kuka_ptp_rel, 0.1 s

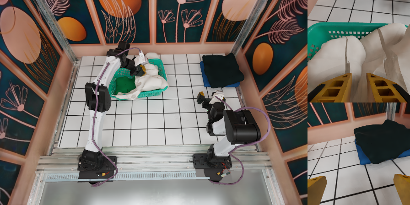R joints 0 91 10 70 5 9, 356 -333 100, 97 -12 -19, -15 -98 -13, 93. L joints -15 141 137 -62 42 55, 505 54 148, 12 -72 -68, -99 -16 0, 16. Camera -165 5 946, 49 0 -87, -2 -100 -1

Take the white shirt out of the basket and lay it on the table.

L: PTP_REL {A1 0.22, A2 -1.04, A3 0.39, A4 -0.39, A5 0.84, A6 -0.96}
L: GRIP(0.0)
